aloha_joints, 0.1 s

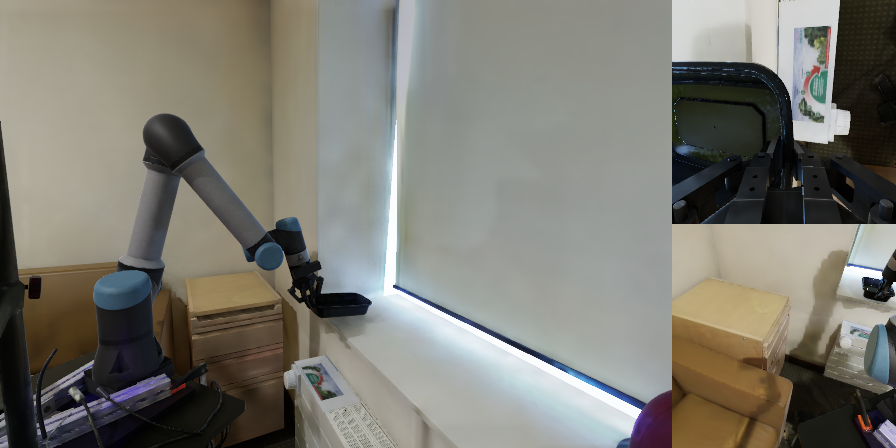R joints -222 -75 127 -159 -89 86, 472 -244 119, 21 -18 -96, -76 59 -28, 9. Camera -458 -813 531, 88 45 -13, 46 -89 1
[-3.879, -1.303, 2.225, -2.770, -1.556, 1.501, 0.10]

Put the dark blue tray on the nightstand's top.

[-3.944, -1.559, 2.359, -2.625, -1.462, 1.186, 0.00]
